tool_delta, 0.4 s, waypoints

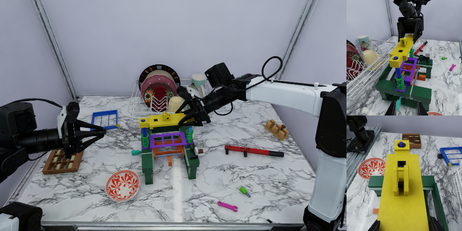R 33 427 494, -86 50 -12, -14 1 99, 51. L -212 393 387, 88 19 43, 42 7 -90, 24. Camera 652, 1 64 77, 100 -2 0

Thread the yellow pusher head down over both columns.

R479500510500499501459 L500500500499500499501
